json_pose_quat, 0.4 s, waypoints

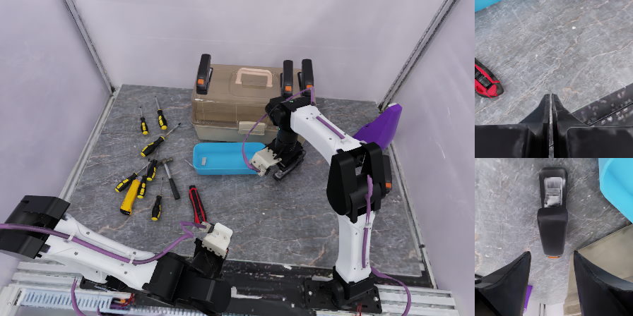R 388 -156 99, -1 -1 -100, 69 72 -1, 46. L 91 23 118, 84 -38 -38, -42 -91 -2, 0. Camera -127 -19 854, 55 3 -83, 7 -100 1
{"right": {"position": [0.388, -0.156, 0.099], "rotation": [0.002, -0.374, -0.927, 0.006], "gripper": 0.046}, "left": {"position": [0.091, 0.023, 0.118], "rotation": [0.114, 0.810, -0.183, 0.546], "gripper": 0.000}}

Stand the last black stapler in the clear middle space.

{"right": {"position": [0.396, -0.162, 0.077], "rotation": [0.001, -0.374, -0.928, 0.005], "gripper": 0.054}}
